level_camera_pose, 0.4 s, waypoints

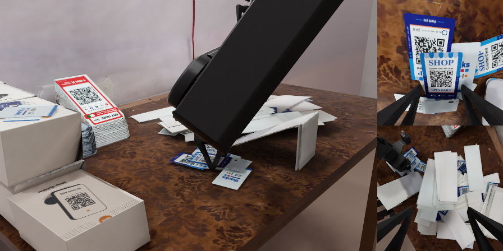R 158 97 1007, -38 91 -14, -33 0 94, 99. L 61 340 759, -1 100 1, 41 -1 91, 69. Camera 358, 0 33 94, 100 1 0
R540524502462591486467500594099 L515585440499600501541499591069

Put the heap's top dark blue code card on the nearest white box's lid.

R540524502462591486467501594100 L515585440500600500541500591047
